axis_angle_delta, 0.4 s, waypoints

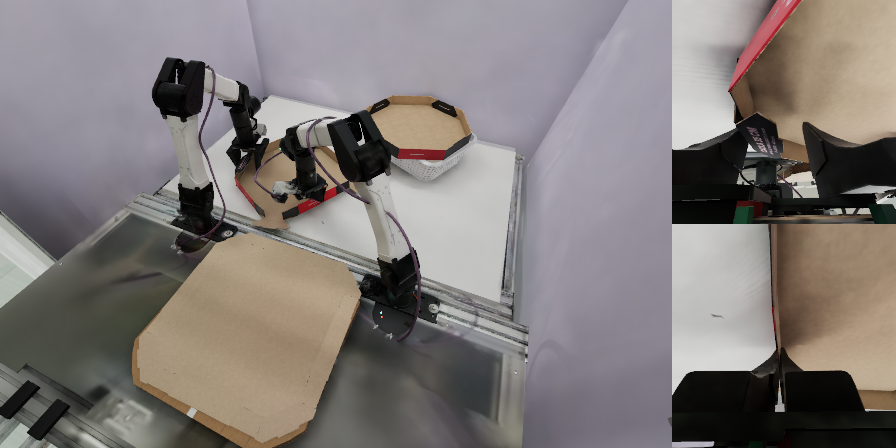R 225 25 20, -3 -5 -100, 51 86 -6, 1. L 271 322 27, -5 -7 -100, 24 -97 6, 69. Camera -439 -318 735, 61 26 -74, 40 -92 0

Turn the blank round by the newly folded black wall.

right position: 0.2 0.7 0.0; rotation: 0.69 -0.72 -0.09 2.0; gripper: 0.0
left position: 0.0 0.9 4.9; rotation: 0.91 -0.25 0.34 4.2; gripper: 5.8
